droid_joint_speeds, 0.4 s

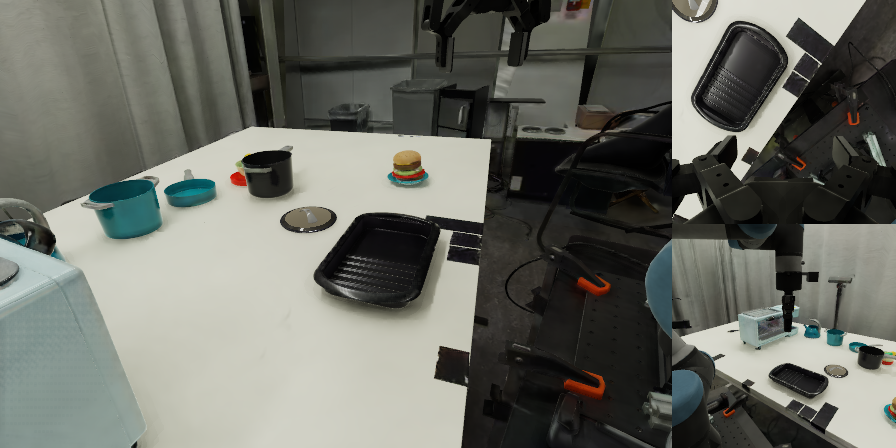R joints -205 -116 115 -88 -91 18, 328 -7 293, -2 -1 -100, -67 -74 2, 85. Camera 182 490 336, 54 -71 -46, -81 -59 -4

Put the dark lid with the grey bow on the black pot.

[0.09, 0.23, -0.06, -0.17, 0.00, 0.05, 0.50]
